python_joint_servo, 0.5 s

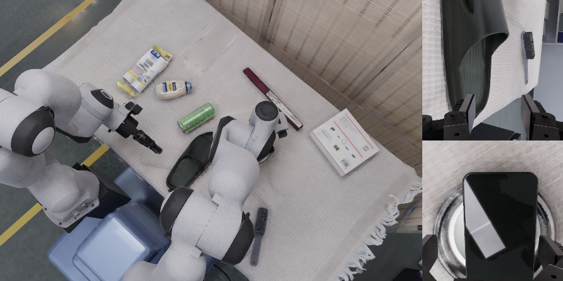R joints 9 28 3 -118 -6 144 4, 577 -122 64, 0 -4 -100, -52 -85 4, 85. L joints -5 1 18 -166 -78 113 31, 294 121 119, 11 -89 -43, 5 -43 90, 40. Camera 206 -235 1460, 18 17 -97, 68 -74 0
right.servo_j([0.164, 0.484, 0.057, -2.054, -0.113, 2.522, 0.074])
right.gripper.move(0.085)
left.servo_j([-0.093, 0.010, 0.318, -2.897, -1.362, 1.979, 0.534])
left.gripper.move(0.040)

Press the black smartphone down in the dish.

right.servo_j([0.157, 0.327, 0.072, -2.074, -0.081, 2.361, 0.038])
